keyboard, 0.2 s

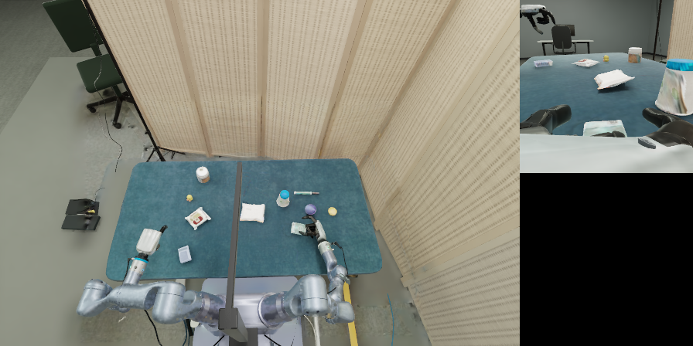R 232 1335 552, -96 2 29, 29 0 96, 72, tips -15 89 121, -32 149 129, -32 79 85, -47 75 75, -63 69 70. L -437 1224 449, 17 86 48, 41 -50 76, 80, tips 5 80 128, 21 148 138, 27 73 101, 42 71 88, 56 65 74. Camera 1399, 1 84 55, 100 -1 0

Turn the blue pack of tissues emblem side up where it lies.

R> f6 k2 l8 z8 L> d11 f17 s9 i1 e4 j7 x1
